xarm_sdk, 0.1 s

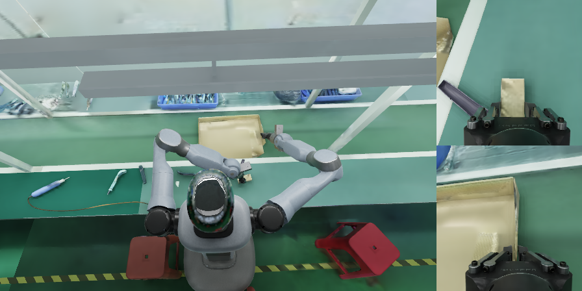R 641 -335 15, 62 24 -74, 11 -97 -22, 10. L 308 -181 23, 11 -32 -94, -97 -22 -4, 40. Camera -116 -27 1304, 46 0 -89, -3 -100 -2
right.set_servo_cartesian([640.9, -334.9, 14.6, -163.3, -39.0, -4.4])
right.set_gripper_position(81)
left.set_servo_cartesian([308.1, -181.5, 23.3, -177.7, -19.4, -77.9])
left.set_gripper_position(329)

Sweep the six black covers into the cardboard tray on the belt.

right.set_servo_cartesian([640.9, -334.9, 14.6, -163.2, -39.0, -4.5])
right.set_gripper_position(0)
left.set_servo_cartesian([370.6, -166.1, 23.4, -177.0, -19.3, -77.5])
left.set_gripper_position(0)
